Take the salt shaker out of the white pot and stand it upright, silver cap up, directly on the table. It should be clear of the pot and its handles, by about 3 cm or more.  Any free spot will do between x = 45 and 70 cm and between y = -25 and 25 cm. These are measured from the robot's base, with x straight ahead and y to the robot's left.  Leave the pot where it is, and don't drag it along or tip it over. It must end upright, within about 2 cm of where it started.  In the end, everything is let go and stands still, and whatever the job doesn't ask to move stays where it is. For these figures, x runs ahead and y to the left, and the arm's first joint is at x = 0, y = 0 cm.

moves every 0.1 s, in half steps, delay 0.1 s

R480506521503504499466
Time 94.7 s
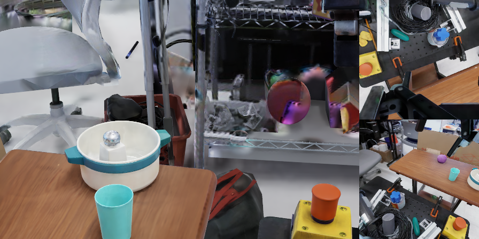C528 R539549365504595469456474414088e638463327

R458512541505508498466
R441516559508512498469
R431518569509516496479
R427518577507516495489
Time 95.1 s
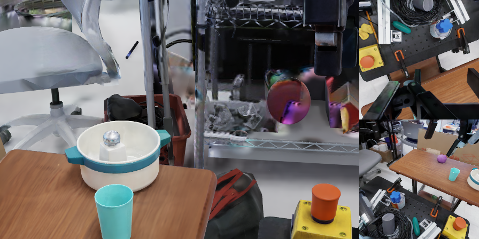C528 R534551370502596472454476415060e634461328

R427520577508516493500
R424520577508516493500
R422522576507518495500
R423522575507518495500
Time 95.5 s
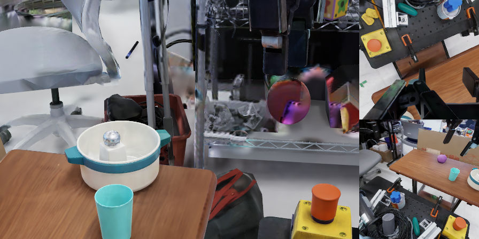C528 R524555380501597477448481417054e622456333

R423524572507518495500
R421526571507518495500
R422528569506518497500
R420530568506518497500
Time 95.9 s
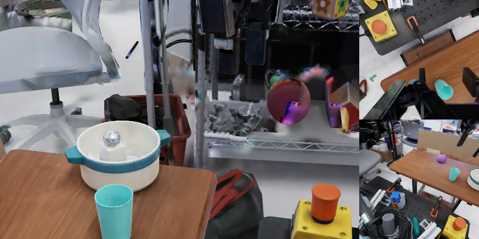C528 R515559390500598482441486420054e609453338

R421532571508518498500
R422534569508518498500
R422536569508518498500
R422538569506518497500
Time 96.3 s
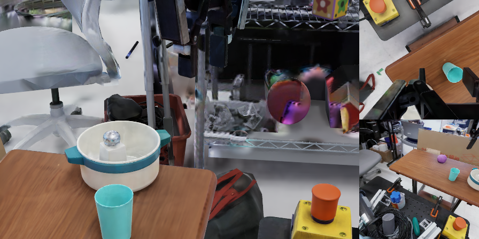C528 R505564400499599487436490424054e596453343

R423538567506516497500
R424542570508518498500
R424544570509518496500
R425546568509518496500
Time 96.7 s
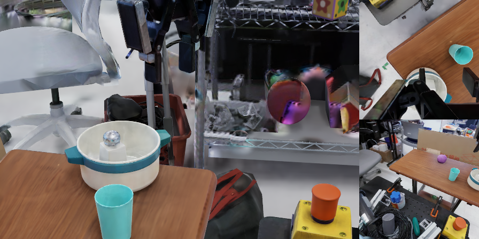C528 R495570409499600491430493429054e583455348

R425548567508518498500
R425550567508518498500
R430550562508516498500
R446538550506514497500
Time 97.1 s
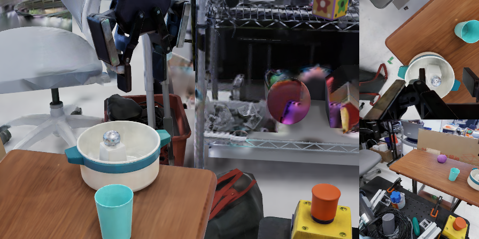C528 R486577418500600496425497434054e571459352

R452534542504510497500
R459530537503508499500
R464526533503508499500
R468524530503508499500
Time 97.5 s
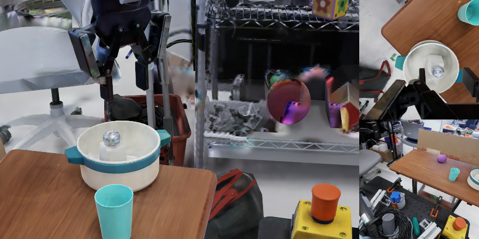C528 R480582423501600498423500436054e563464355

R472520526502508501500
R476518523502506501500
R480516521500506500500
R482514520500506500500
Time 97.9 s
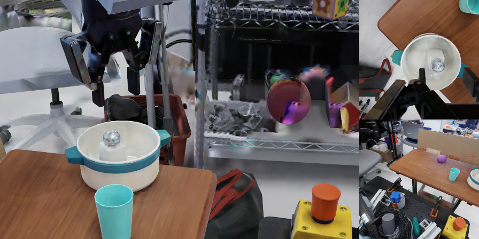C528 R477586426501600500422500437054e559466357

R480514521500506500500
R482512520500506500500
R484510517
R488506514
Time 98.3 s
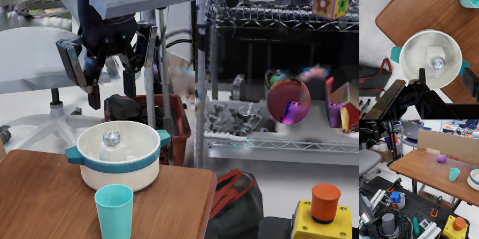C528 R476587427501600500421501438054e557468357

R492504511
R493502510
R493500508
R494500506
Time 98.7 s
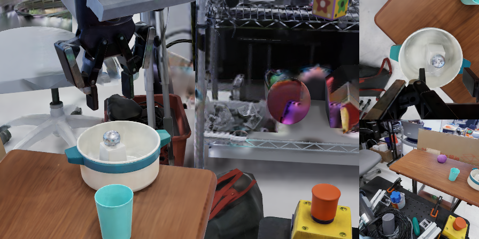C528 R475588428501600500421501439054e556468358

R498500504
hold
hold
hold
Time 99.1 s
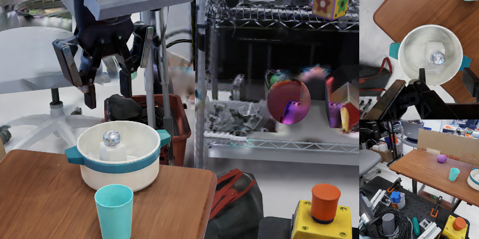C528 R474588429500600500420500440054e556469358

hold
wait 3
R504528497500502500500
R504558497500506500500
R503574499500508500500
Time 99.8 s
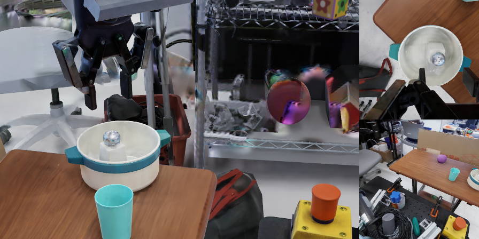C528 R474589429501600499420500440054e555470359

R502582501502506501500
R501576503
R499564502
R497550501
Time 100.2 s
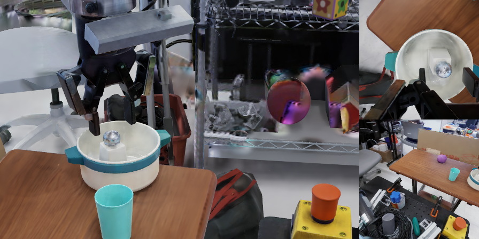C528 R475600429502600499418501443054e551473360

R496538500
R496526498
R496520498
R496520498
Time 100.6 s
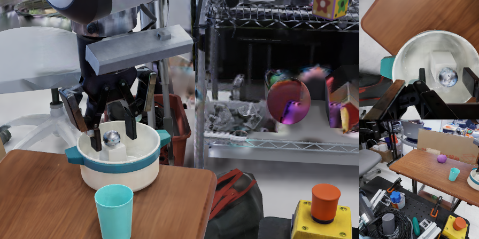C528 R475605429503600499418502443054e548476361

R496522498
R496524498
R496526498
R496520498503496504500
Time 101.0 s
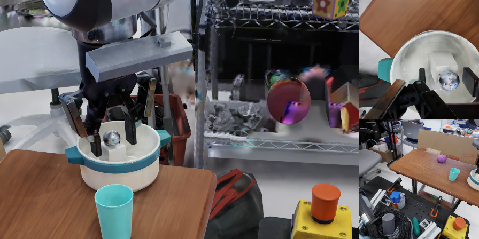C528 R475608429503600499417502444054e547477362

R496514498503496504500
R496508500503496504500
R496504500502496505500
R496504500502496505500
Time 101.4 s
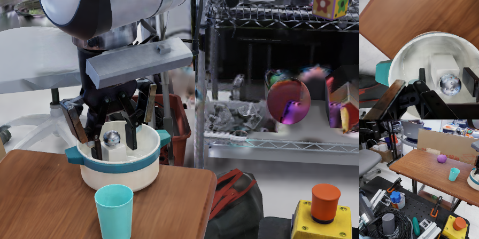C528 R475609429503600499417502444054e547478362

R498504499
R503504499
R504502497
R504500497
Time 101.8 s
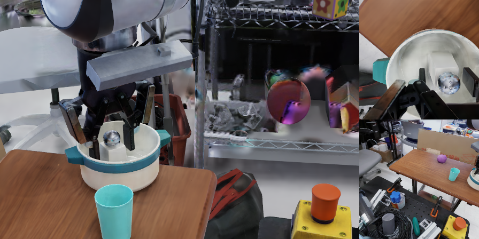C528 R474610429501600500418501443054e547478362

R502498496
R501496498
R501496498
R501496498
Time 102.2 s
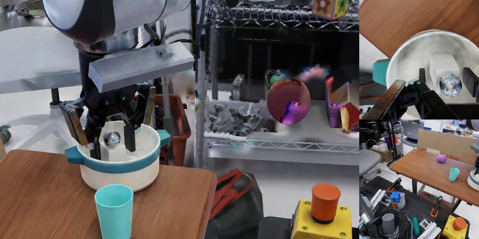C528 R474610429501600500418500442054e547478363

R501496498500502500460
R501496498500502500460
R501496498500502500460
R501496498500500500460
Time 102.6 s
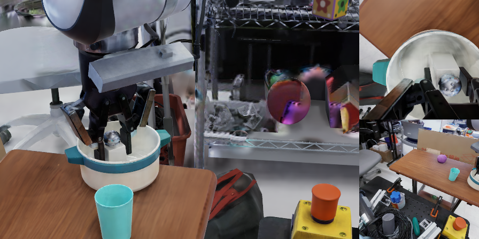C528 R474610429501600500418500442036e547478363

R503496499500500500469
R503498499500500500470
R501498498501500498470
hold
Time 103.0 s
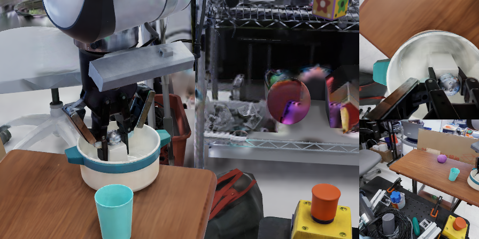C528 R475610429500600500418500442030e547477362

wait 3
R500474500
R502448501
R504408502
R508376502
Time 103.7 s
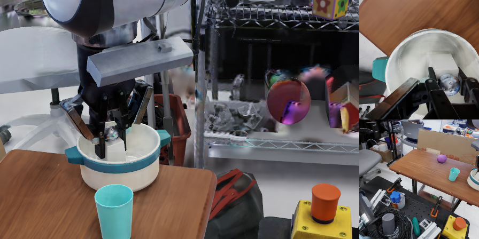C528 R474607429500600500419500442030e548476362

R509400500
R509434500
R508474502
R510502503501502494490
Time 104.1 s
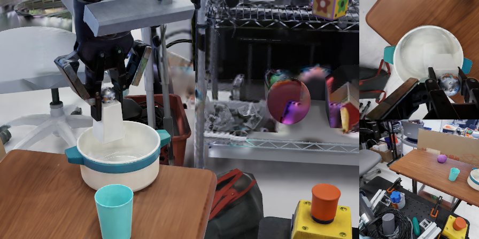C528 R473592428498600499419498442030e554470359

R512512504501502494490
R507510504
R502504505
R497500505
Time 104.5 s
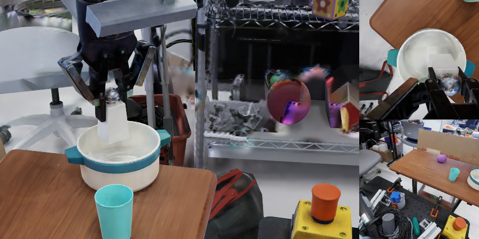C528 R475593428500600500418500442030e554470359

R495498504
R494498506
R494498506
R495498504
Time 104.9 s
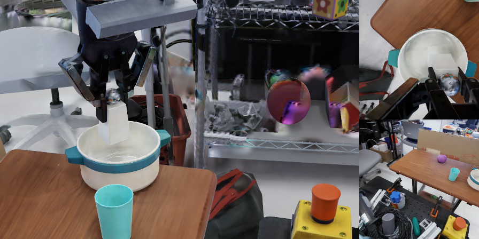C528 R475593428501600500418501442030e554470359

R496500503
hold
hold
hold
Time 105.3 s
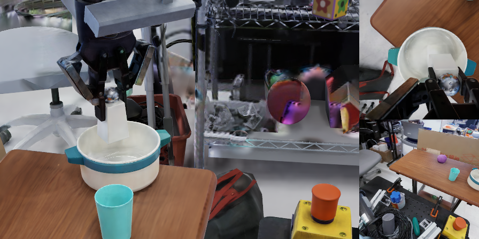C528 R475593429501600500418501442030e554470359

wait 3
R481474476
R461452450
R445452429
R439460415
